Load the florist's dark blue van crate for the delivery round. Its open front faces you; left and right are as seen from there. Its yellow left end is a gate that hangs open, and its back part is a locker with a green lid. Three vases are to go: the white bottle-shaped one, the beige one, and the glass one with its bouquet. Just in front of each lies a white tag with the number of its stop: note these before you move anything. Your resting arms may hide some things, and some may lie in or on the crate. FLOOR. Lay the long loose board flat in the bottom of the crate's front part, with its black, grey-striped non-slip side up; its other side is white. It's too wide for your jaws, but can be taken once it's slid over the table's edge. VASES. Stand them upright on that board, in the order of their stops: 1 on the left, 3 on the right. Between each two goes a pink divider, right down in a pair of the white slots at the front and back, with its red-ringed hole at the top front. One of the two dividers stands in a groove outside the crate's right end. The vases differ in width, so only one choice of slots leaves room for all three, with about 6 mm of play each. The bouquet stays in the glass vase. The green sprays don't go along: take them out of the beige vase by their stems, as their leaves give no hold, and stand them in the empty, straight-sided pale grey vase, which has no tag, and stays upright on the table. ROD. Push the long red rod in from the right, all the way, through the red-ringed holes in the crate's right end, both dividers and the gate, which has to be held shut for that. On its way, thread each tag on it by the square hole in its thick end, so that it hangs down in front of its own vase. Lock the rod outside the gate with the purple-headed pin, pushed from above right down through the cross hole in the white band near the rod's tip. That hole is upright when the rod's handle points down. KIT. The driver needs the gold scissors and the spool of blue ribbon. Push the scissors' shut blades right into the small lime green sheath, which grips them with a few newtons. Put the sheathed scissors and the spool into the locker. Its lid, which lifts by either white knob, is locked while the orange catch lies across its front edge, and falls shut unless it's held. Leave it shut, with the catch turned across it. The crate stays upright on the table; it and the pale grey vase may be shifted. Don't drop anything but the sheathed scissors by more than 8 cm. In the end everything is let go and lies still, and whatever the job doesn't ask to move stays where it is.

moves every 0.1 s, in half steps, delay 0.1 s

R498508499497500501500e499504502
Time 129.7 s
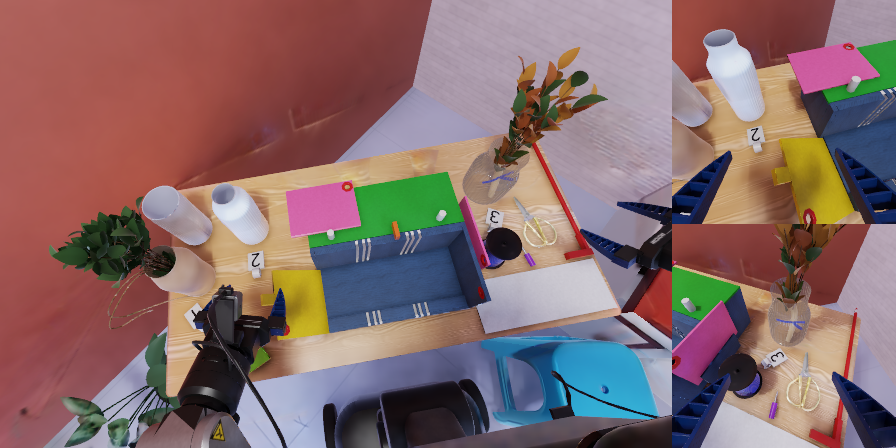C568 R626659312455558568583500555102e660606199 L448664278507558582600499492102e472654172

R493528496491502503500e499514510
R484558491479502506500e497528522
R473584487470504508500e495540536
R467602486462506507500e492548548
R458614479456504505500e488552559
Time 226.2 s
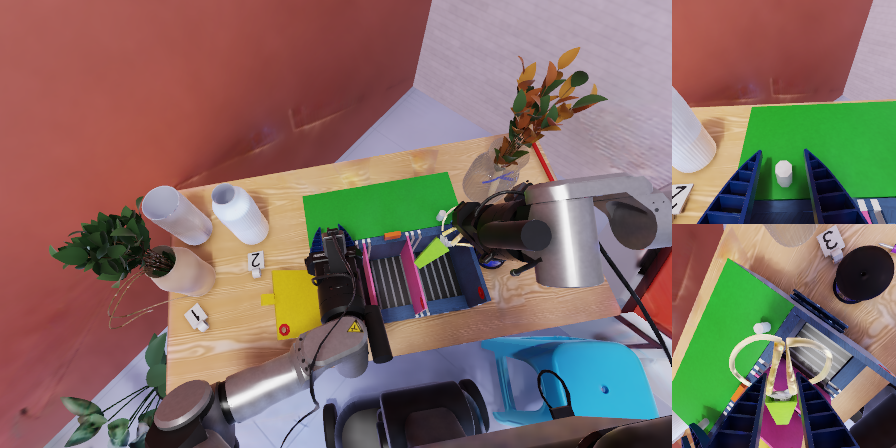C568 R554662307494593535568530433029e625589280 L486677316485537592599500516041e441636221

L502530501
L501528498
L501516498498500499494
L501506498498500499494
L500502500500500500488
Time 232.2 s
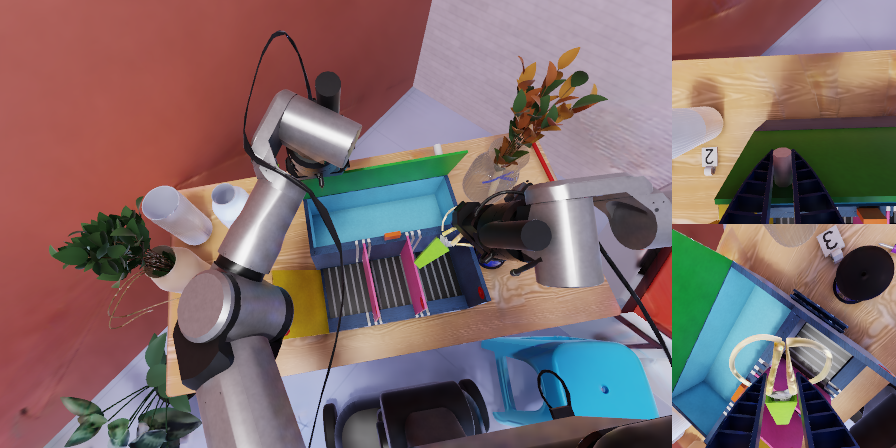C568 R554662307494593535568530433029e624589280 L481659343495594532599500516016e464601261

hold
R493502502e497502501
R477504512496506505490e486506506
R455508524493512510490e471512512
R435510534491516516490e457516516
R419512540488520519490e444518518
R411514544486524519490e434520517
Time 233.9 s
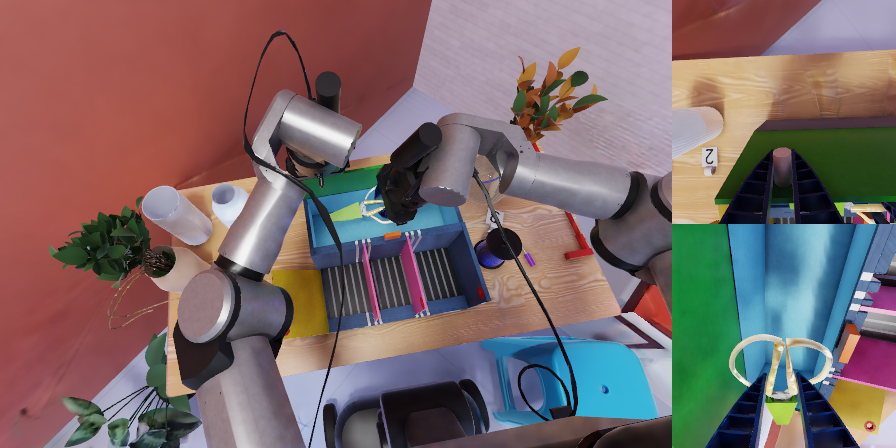C568 R513670326474595520524526406029e593598286 L481659343495594532599500516016e464601261

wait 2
R485520500498502499490e482510497
R461566503496510501490e450532491
R449600503495514503490e430548482
R466590496496512501490e443542480
R489544496498506499490e474520490
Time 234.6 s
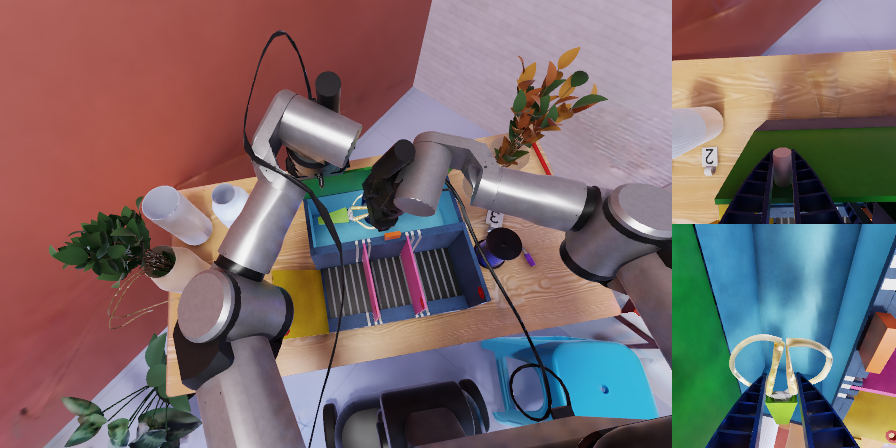C568 R505682327474594520517524404029e584603284 L481659343495594532599500516016e464601261

R498512499
hold
hold
hold
R501514498
R501526498
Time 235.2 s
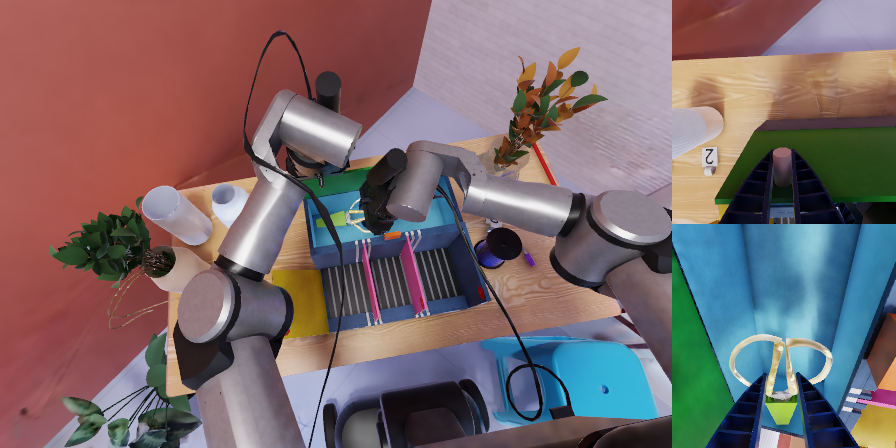C568 R504686327474595520515524404029e581606283 L481659343495594532599500516016e464601261

R503528499
R503524499
R502522501
R503522499
R502518501
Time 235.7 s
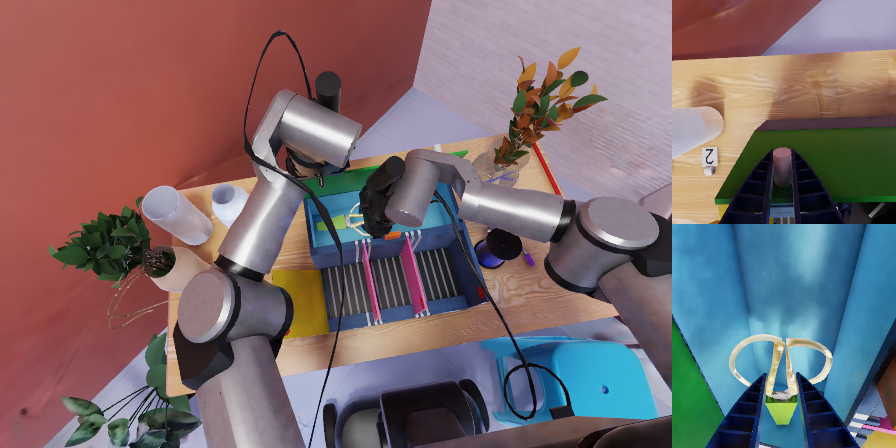C568 R504692327474595520515524404029e580608282 L481659343495595532599500516016e464601261

R503510499501500498516
R503504499501500498516
R501502498498500499513
hold
hold
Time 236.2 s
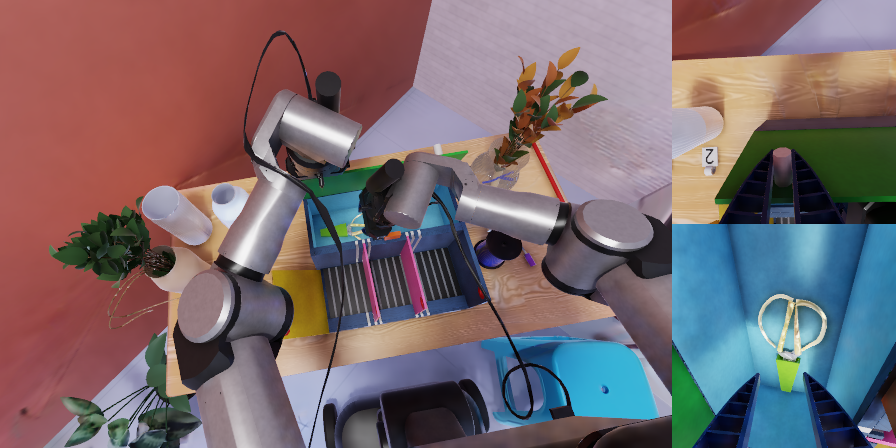C568 R504693327474595519515524404043e580609281 L481659343495595532599500516016e464601261

hold
hold
R500488500
R500476500
R497474501
R500476500
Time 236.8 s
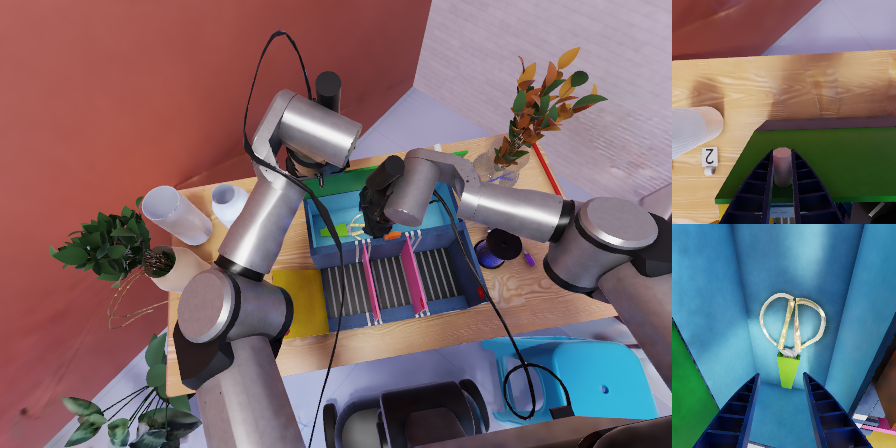C568 R504691327475595519515523404043e580608282 L481659343495595532599500516016e464601261

R500474500
R499476502
R499486502
hold
hold
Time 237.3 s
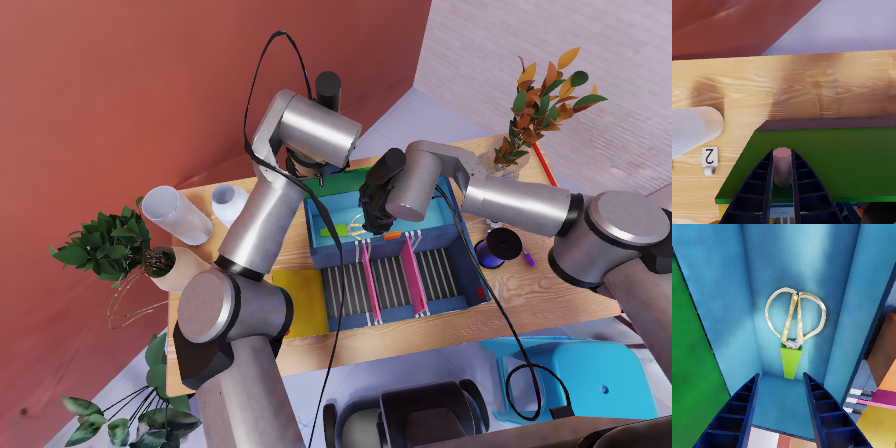C568 R504686327475595519515524404043e581605283 L481659343495594532599500516016e464601261

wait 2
R509496499497502501500e511500504
R534482498492508504500e539496508
R566466497488516505500e576492513
R595448496486520506500e603486511
R616434490486520506500e623482502
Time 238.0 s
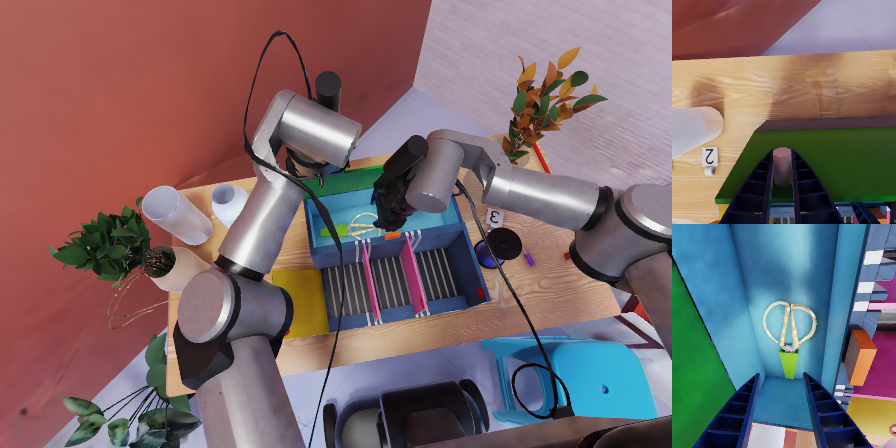C568 R513680326473595515507518402043e592604284 L481658343495594532599500516016e464601261

R632426486489520503500e630476492
R630428478492518500500e623472482
R619436474497516497500e608470475
R598452474499512496500e584474474
R562472482501506496500e552484481
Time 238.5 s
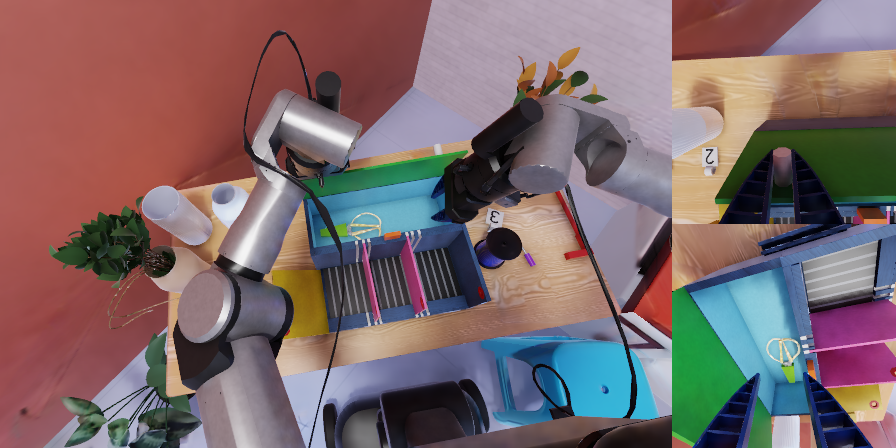C568 R545662321475596512490510401043e620597281 L481658343495594532599500516016e464601261

R526490491e519496491
R505500497
hold
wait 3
R518520502496506501500e511506493
R563562505491524501500e541518475
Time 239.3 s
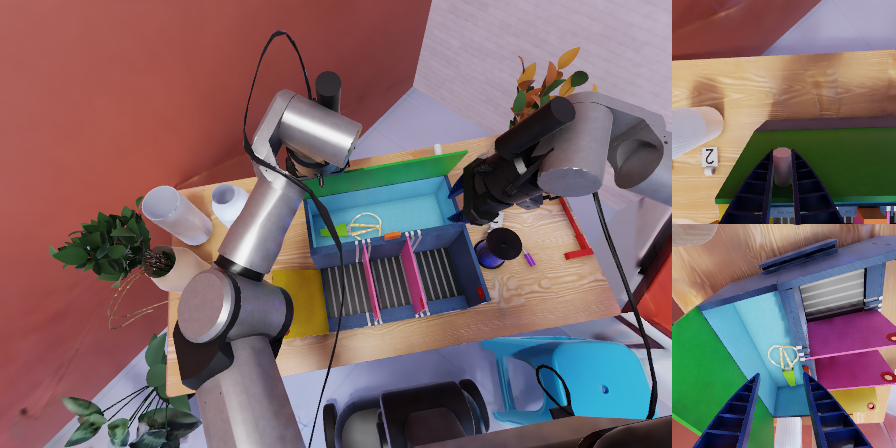C568 R551660320477596513488510401043e628596278 L481658343495594532599500516016e464601261

R621612502487546500500e574528452
R667646483484556497500e590528432
R682646460483554493500e589518423
R665620447486546491500e572506430
R608574454492528493500e544500453
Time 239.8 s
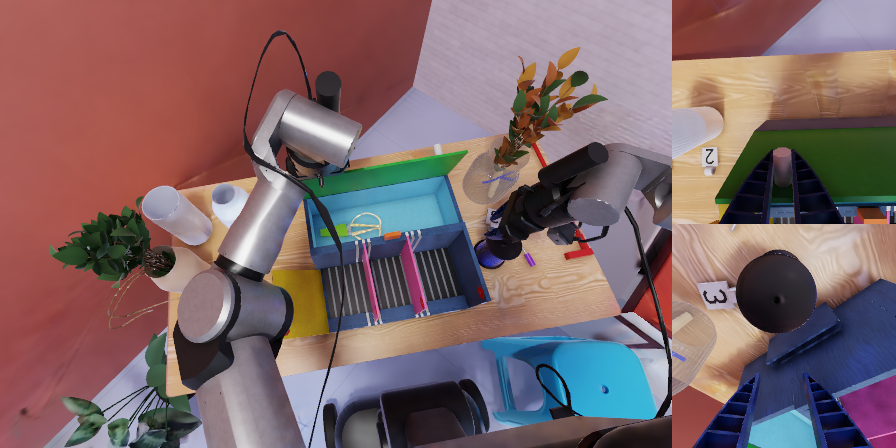C568 R584688318483598512449501414043e644601266 L481658343495594532599500516016e464601261

R546530474495510496500e517498480
R507506492
hold
hold
hold
R500500500500500500540
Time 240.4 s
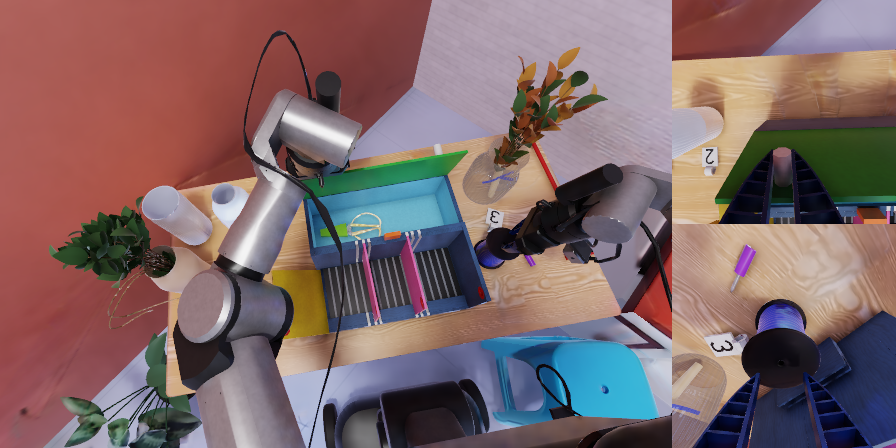C568 R594695313486598510442500419043e649601260 L481658343495594532599500516016e464601261

R500500500500500500540
R499500502500500500540
R499500502500500500526
R500500500500500500514
hold
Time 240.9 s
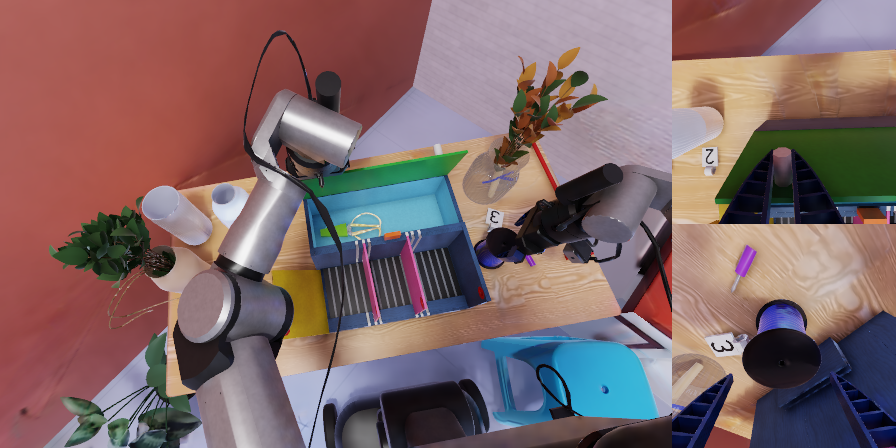C568 R594695313486598510442500419099e648601261 L481658343495594532599500516016e464601261

hold
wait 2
R498512499
R498524499
R502528501
R504520499
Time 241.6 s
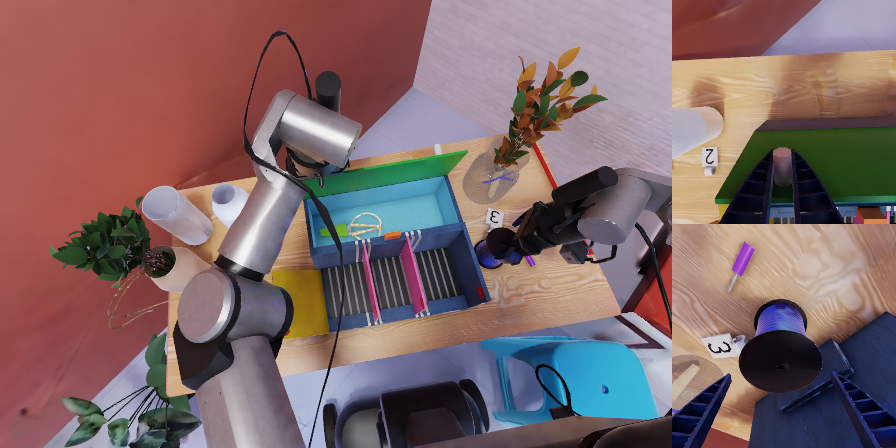C568 R594698313485598510442500419101e648602261 L481658343495594532599500516016e464601261

R503518499
R502520501
R503520499
R503518499
R503516499
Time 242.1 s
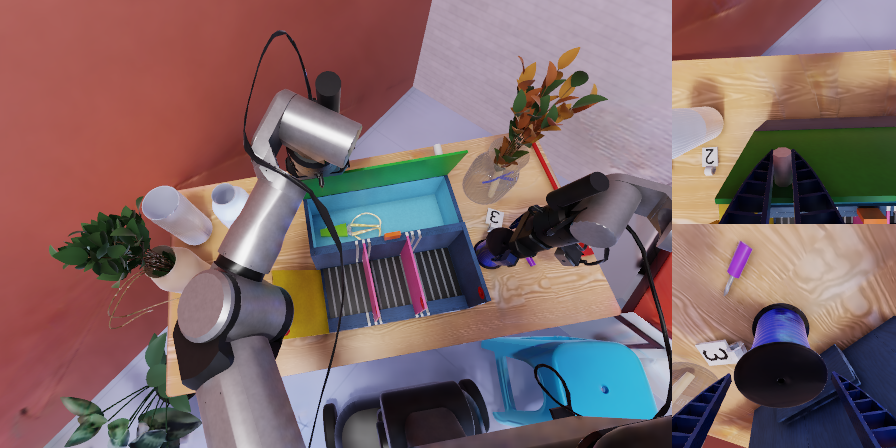C568 R594702313486598510442500419101e647605261 L481658343495594532599500516016e464601261

R502510501
R504506501500500500460
R504504501500500500460
R503502499500502500460
R503502499500502500460
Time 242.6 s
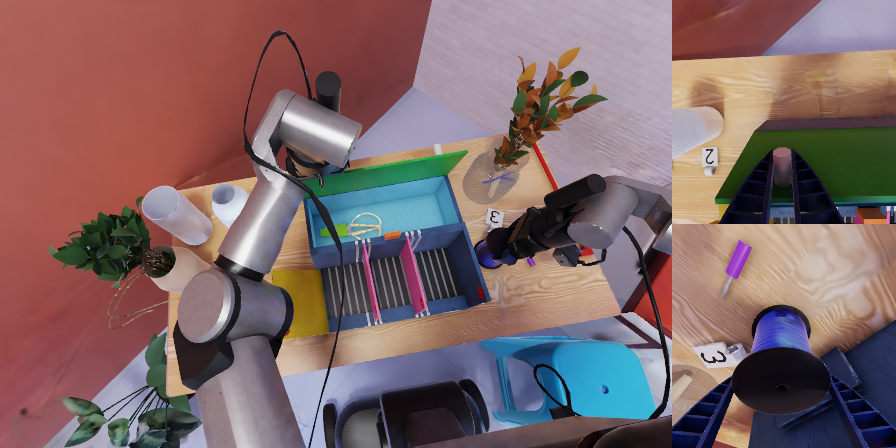C568 R594703313485598510442500419088e647605261 L481658343495594532599500516016e464601261

R503502499500500500460
R503490499
R503478499
R499480502
R498476508
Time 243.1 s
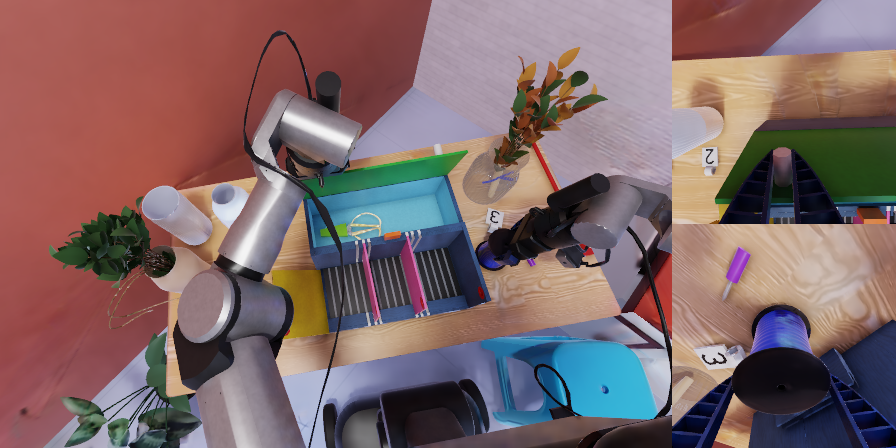C568 R594702312486599509442499419088e647604261 L481658343495594532599500516016e464601261

R499470504
R498474508
R496486507
R496494505
R497494503
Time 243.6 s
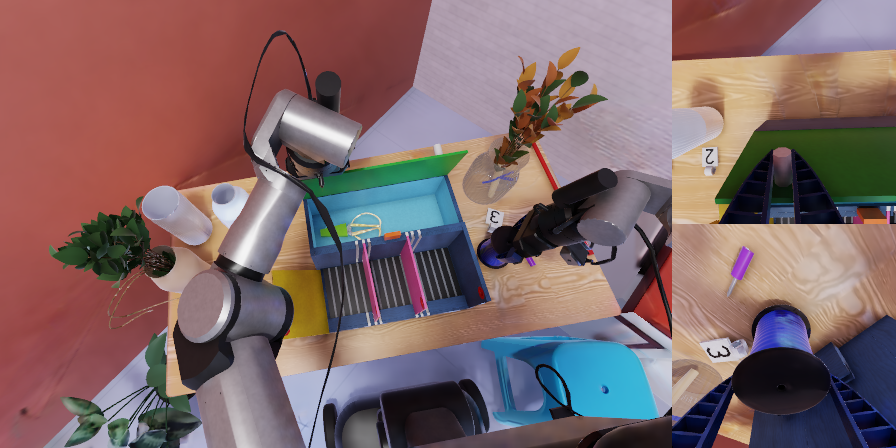C568 R594698313485598510442499419088e648602260 L481658343495594532599500516016e464601261

R497494503
R498494506
R499496504
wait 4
R489478515503502499490e495494509
R465422546504508499490e484480524
